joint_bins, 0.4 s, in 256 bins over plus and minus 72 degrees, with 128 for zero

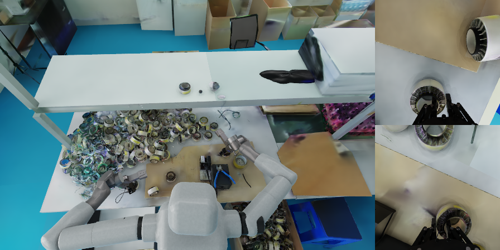R joints 80 51 -99 -85 98 58 -15, 487 -260 32, 19 9 -98, 43 -90 0, 17. L joints 70 84 -42 -122 -19 38 -49, 270 340 27, 7 -20 -98, -93 -36 0, 17. Camera -93 30 1307, 54 -3 -84, -4 -100 1

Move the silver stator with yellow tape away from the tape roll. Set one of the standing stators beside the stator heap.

131 130 129 127 129 132 128 0 125 125 124 127 132 129 119 0
